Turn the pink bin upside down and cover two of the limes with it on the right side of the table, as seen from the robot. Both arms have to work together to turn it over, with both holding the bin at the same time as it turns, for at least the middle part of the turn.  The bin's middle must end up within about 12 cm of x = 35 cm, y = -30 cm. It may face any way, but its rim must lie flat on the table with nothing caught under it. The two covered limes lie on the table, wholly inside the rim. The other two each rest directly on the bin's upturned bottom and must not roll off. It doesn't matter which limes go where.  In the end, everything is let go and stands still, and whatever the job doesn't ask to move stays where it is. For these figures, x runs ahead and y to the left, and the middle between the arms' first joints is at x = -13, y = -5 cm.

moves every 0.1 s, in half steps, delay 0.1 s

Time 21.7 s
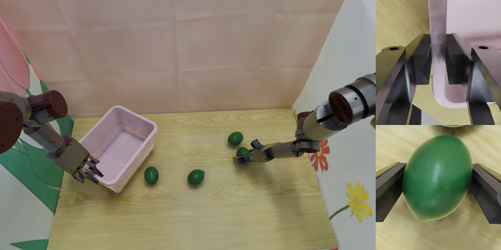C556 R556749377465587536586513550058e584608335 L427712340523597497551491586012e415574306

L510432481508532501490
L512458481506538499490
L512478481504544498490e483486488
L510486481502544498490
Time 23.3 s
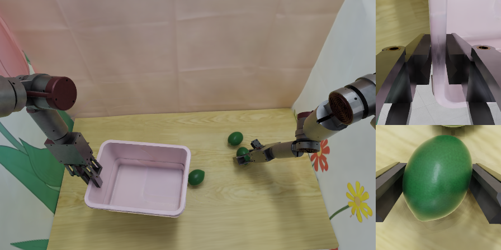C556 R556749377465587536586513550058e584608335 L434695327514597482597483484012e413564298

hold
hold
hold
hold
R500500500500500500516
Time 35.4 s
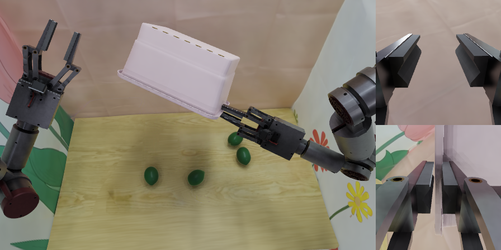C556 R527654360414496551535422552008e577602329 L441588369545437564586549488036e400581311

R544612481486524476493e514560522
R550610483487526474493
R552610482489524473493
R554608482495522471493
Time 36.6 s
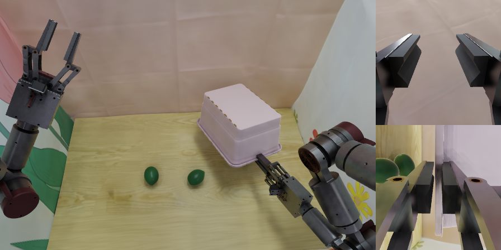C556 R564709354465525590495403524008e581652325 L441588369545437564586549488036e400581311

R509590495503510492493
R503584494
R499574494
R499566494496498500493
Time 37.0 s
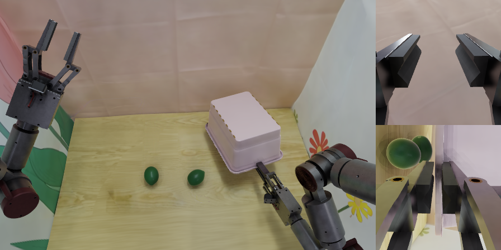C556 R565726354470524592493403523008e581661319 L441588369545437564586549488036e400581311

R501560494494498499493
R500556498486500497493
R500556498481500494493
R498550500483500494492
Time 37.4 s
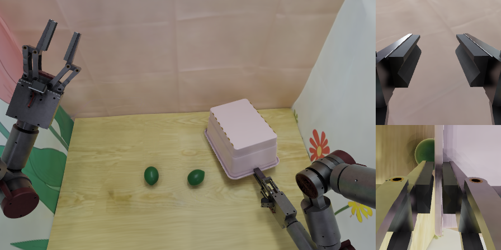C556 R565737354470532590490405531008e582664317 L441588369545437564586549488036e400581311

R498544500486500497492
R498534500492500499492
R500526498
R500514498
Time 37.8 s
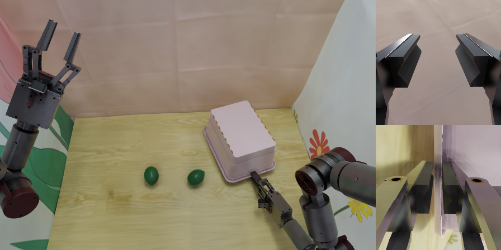C556 R565745354471538588488408536009e581663318 L441588369545437564586549488036e400581311

R500506496
hold
hold
R498502498500500500514
R498502498500500500508
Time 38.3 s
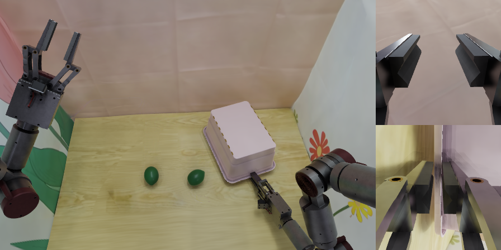C556 R565745354471539587488408536010e582664317 L441588369545437564586549488036e400581311

R500502498500500500505
hold
hold
hold
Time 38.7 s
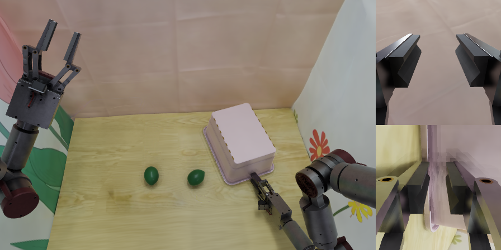C556 R565746353471539587487408537017e582664317 L441588369545437564586549488036e400581311

R506490481
R514482459
R495462451488496501500
R473444451476490499500
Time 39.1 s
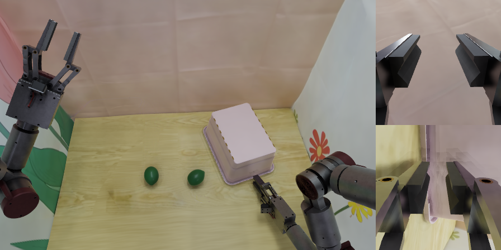C556 R567742346470543585487410541017e580660319 L441588369545437564586549488036e400581311

R434442457462482502500
R406450456451474503500e474338572
R404458476458476501512e491326565
R414468495464482500512
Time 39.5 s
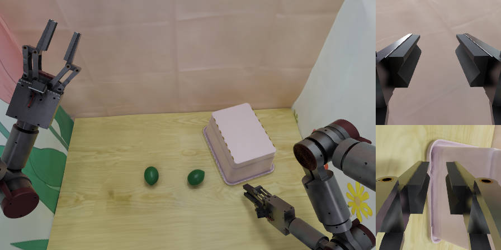C556 R550733335458567561479427565020e576635328 L441588369545437564586549488036e400581311

R427476502470486497518
R434476513476490495512
R440480518479494494517
R441482522479494494512
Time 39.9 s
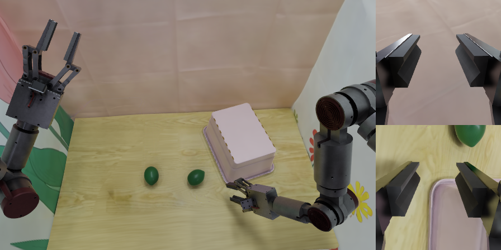C556 R536731334457580541469444577042e579607333 L441588369545437564586549488036e400581311

R443484524479496492518
R446484530481500490512e499424476
R448484533481502488519e482438466
R448486535481502488513
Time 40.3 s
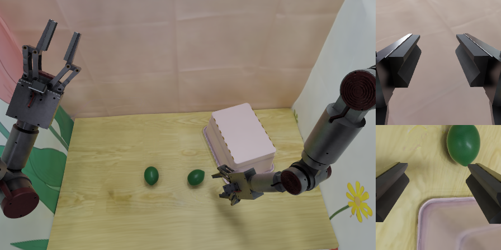C556 R525729340464589527465460585063e580592330 L441588369545437564586549488036e400581311

R450488535481504488517
R456490535483504486510
R462494532485504486506
R467498529487504489500
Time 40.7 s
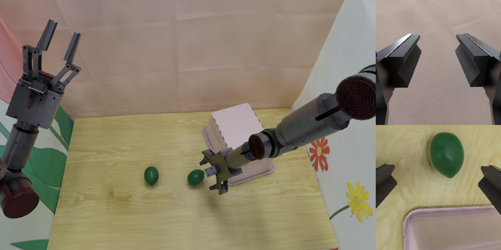C556 R516727348474595516465475590078e573588322 L441588369545437564586549488036e400581311

R478504518491502493500
R487510507492500495500
R494508503
R498504500e505506509
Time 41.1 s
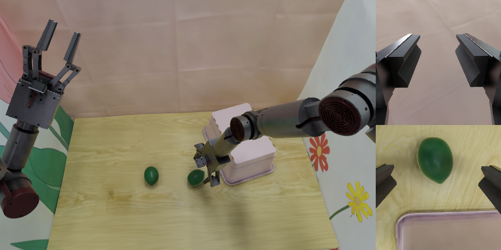C556 R513727352477597511465481592078e567591319 L441588369545437564586549488036e400581311

Re507502509
hold
hold
hold
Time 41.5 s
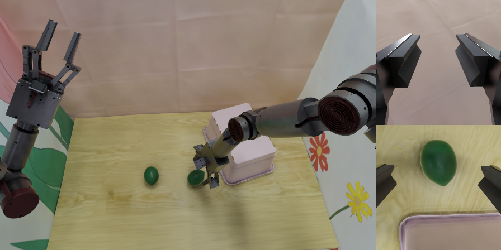C556 R513728350478597510465482592078e567592320 L441588369545437564586549488036e400581311

hold
hold
R498518504
R493538507
R491562507
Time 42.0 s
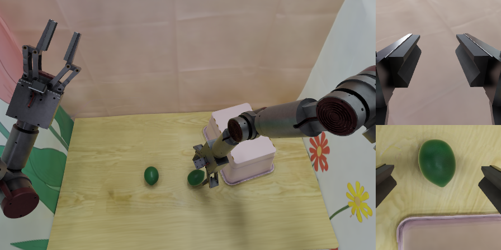C556 R512732352477597511466482592078e567596321 L441588369545437564586549488036e400581311

R487578507
R488572501496498500500
R492558497e500562514
R494544497
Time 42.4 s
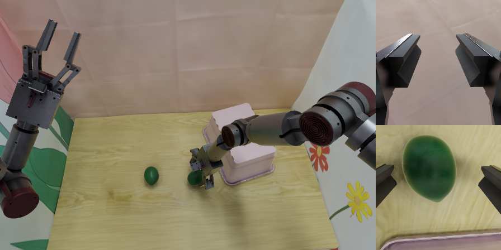C556 R509745354477597510465482592078e565608323 L441588369545437564586549488036e400581311

R496536498
R498520498500500498460
R500508496500500498460
R498502498500500500460e506502505
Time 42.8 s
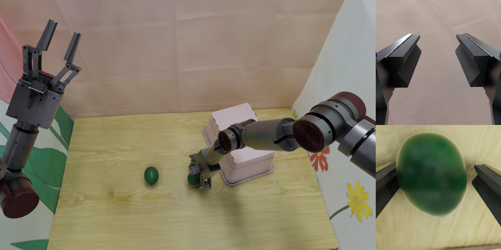C556 R509749354478597510465482592057e565614323 L441588369545437564586549488036e400581311

R500496500500500500460e507498507
R502498498500498500460
R502498502500500500460
hold
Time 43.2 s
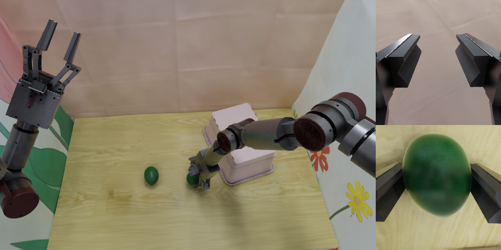C556 R508749353478597509464483592057e565613324 L441588369545437564586549488036e400581311

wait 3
R500476502
R502454502500502500490
R504420515502506500490
R508394523502506500490
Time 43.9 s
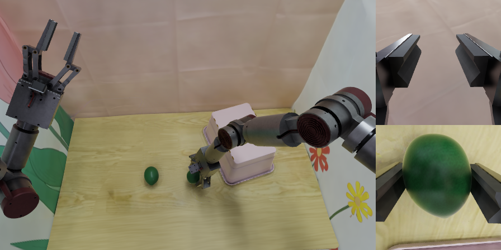C556 R509740353478597510466483592057e567605324 L441588369545437564586549488036e400581311

R517384546502508502490e536416506
R527386563502512502490e547426513
R544402579502516500490
R557418589502516500490
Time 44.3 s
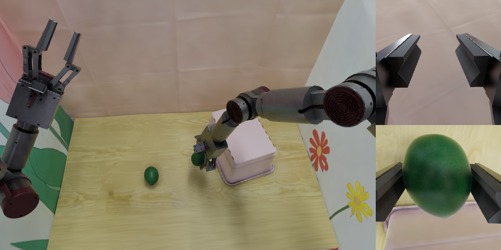C556 R515718364479597511474483595057e574591325 L441588369545437564586549488036e400581311

R568436594500518500490
R576450595500520500490
R587466592500522500490
R593476591500522500490
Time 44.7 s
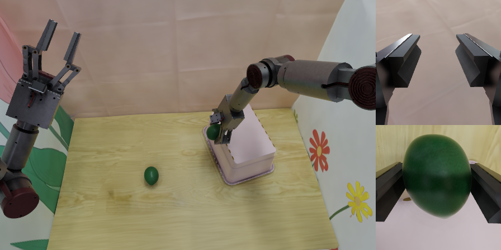C556 R531707384481597515487483598057e584587330 L441588369545437564586549488036e400581311

R588496576500520500490
R584514561500520500490e551516530
R558526537500516500490e538518524
R536534518500510500490
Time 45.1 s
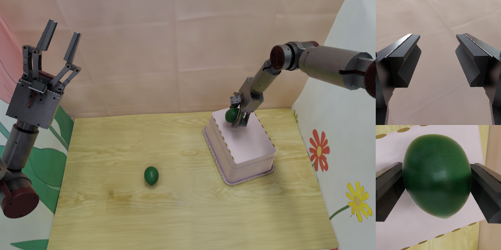C556 R548708397483597517501483598057e592590335 L441588369545437564586549488036e400581311

R517532508
R508530503500504500490
R502516500
R500504500
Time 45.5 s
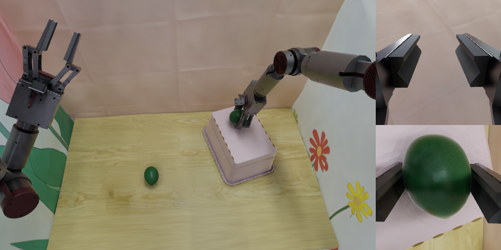C556 R549714398484597518503482598057e594593337 L441588369545437564586549488036e400581311

R500500500
hold
R500502500500500500516
R500500500500500500516
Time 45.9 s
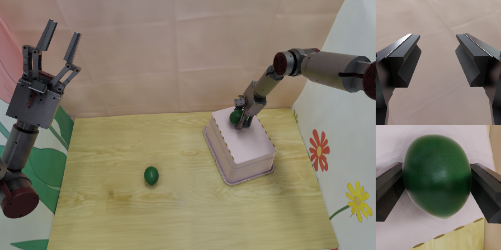C556 R549714398484597518503482598058e594593337 L441588369545437564586549488036e400581311

R500500500500500500514
hold
hold
hold
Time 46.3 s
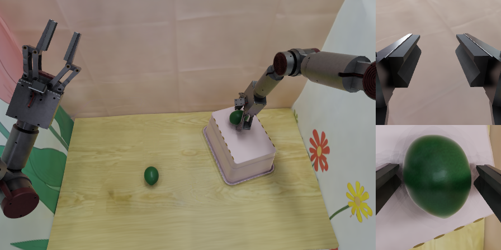C556 R549714398484597518503482598071e594591336 L441588369545437564586549488036e400581311

hold
R504476496
R509454491
R492438479497502506500
R476432465497506510500
R439472449494508515500
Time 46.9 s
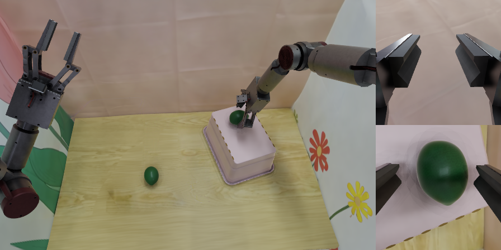C556 R548703393481597516506485599071e595586334 L441588369545437564586549488036e400581311

R406512436492508519500
R397534428490510517500
R397538428490510517500
R397542427492510517500e473528505
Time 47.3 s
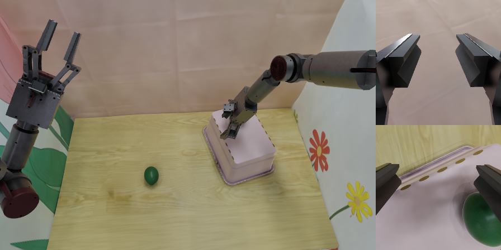C556 R528707379469594512516492598071e592585333 L441588369545437564586549488036e400581311

R397544427492514517500
R397544427492514517500
R397546428492516517500
R399548429494522517507
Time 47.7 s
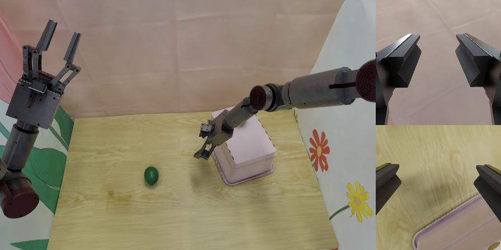C556 R506716365458590512529501596071e585592333 L441588369545437564586549488036e400581311

R399548427494526519507
R399548429496534522508
R403550431497542524500
R425544448502540522500
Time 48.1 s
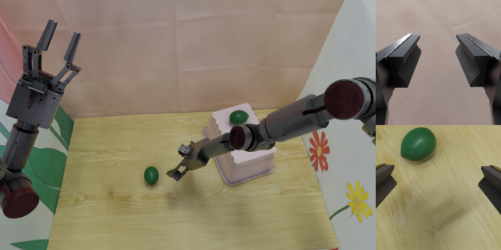C556 R484725353447582524553510584080e575604330 L441588369545437564586549488036e400581311

R449536466502540520500e451568473
R470526481500530516500e468552480
R481518488503514512500
R494510495501508506500
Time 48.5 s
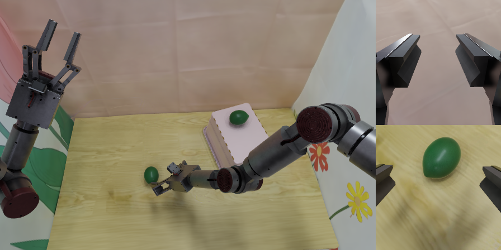C556 R476731348444574536569517571080e567615327 L441588369545437564586549488036e400581311

R500506498
hold
hold
hold
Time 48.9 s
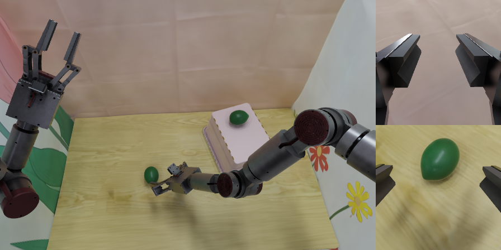C556 R476732348444574537570517570080e567619326 L441588369545437564586549488036e400581311

hold
R489514509
R478526518500502500500
R467544525500504502500
R457558528
R464556518
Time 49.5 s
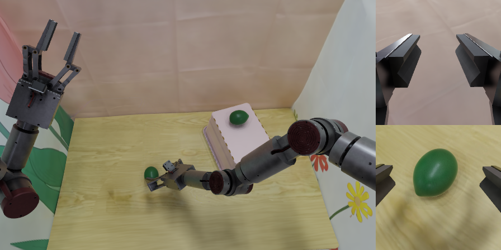C556 R470739356444573540571517568080e565627323 L441588369545437564586549488036e400581311

R471544509498502500500
R477534506
R479528504
R490516501498500500460
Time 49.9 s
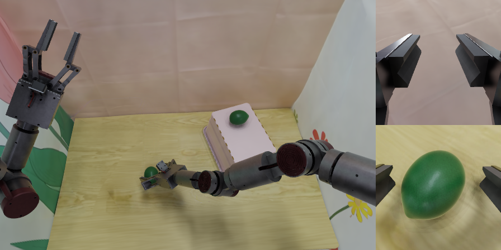C556 R464746359445573540572517568080e562636318 L441588369545437564586549488036e400581311

R499506494498500500460e504512502
R500500498500500500460e506506505
R502502500498502500460
R500502500500500500460
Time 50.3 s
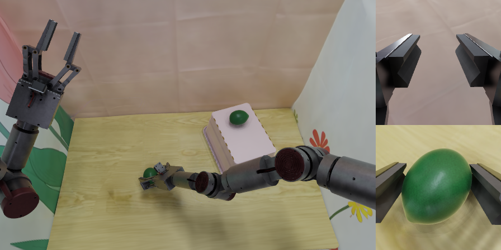C556 R463747357445574539571518568060e561639317 L441588369545437564586549488036e400581311

R498500500500500500460
hold
hold
hold
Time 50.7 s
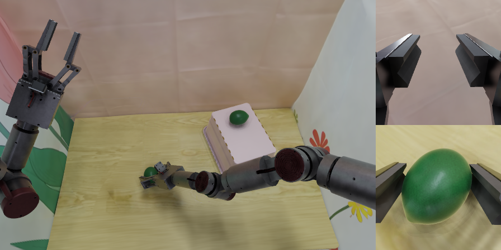C556 R464747358445574539572518567060e561638317 L441588369545437564586549488036e400581311

hold
R502478500500502500490
R504454500500506500490
R515420512502512502490
R527396515502516504490
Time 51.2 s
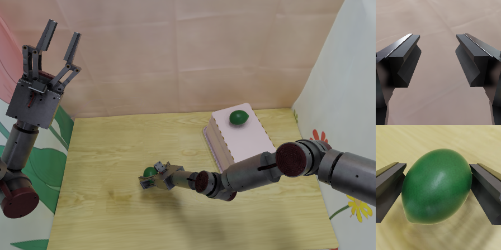C556 R465739356446574541574519564060e561629319 L441588369545437564586549488036e400581311

R555392528504522502490
R581400535502528504490
R598420539502530504490e552426542
R610436542502528502490e556442540
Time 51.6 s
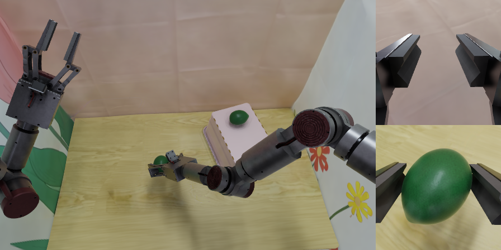C556 R481720361453572551585521549060e567611326 L441588369545437564586549488036e400581311

R618454539500528502490
R622462539502528502490
R623468535500528500490
R625472534500528500490
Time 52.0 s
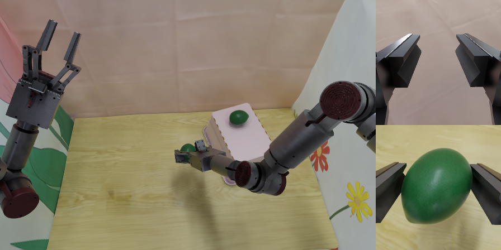C556 R506712367463573558593522530060e579601333 L441588369545437564586549488036e400581311

R625474532500526500490
R628478530500524498490e548458507
R628480530500526496490e542458503
R626480530501524494490
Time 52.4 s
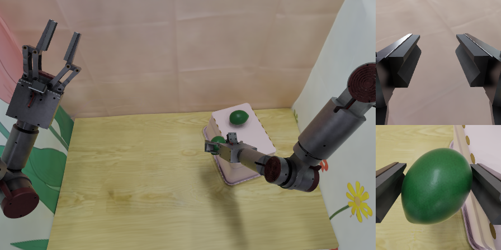C556 R533708373476573564597521512060e589594336 L441588369545437564586549488036e400581311

R616492523500524496490
R607500520500522496490
R575512512500516496490
R547518509500512496490e494506499
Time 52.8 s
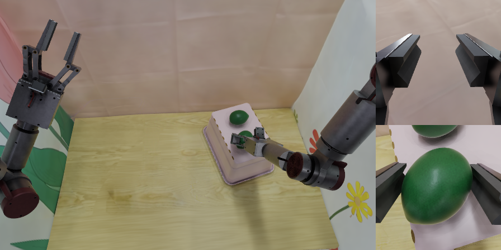C556 R554708377489573567598519496060e596591337 L441588369545437564586549488036e400581311

R524526505500508498490e484510498
R510526501
R504516498
R502506498
